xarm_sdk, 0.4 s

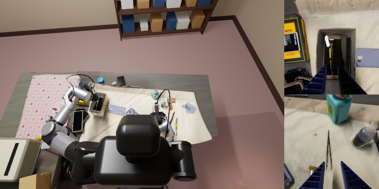R 367 -150 67, 68 7 -73, 11 -99 0, 34. L 454 343 142, 31 -5 -95, -17 -99 0, 24. Camera -27 -39 1243, 43 0 -90, 0 -100 0
right.set_servo_cartesian([367.0, -149.6, 66.8, 179.8, -43.1, 6.6])
right.set_gripper_position(280)
left.set_servo_cartesian([453.6, 343.3, 141.5, -180.0, -18.2, -9.7])
left.set_gripper_position(195)

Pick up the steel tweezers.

right.set_servo_cartesian([379.1, -142.1, 62.7, 179.8, -42.5, 6.4])
right.set_gripper_position(276)
left.set_servo_cartesian([453.6, 343.3, 141.4, -179.9, -18.2, -9.6])
left.set_gripper_position(194)
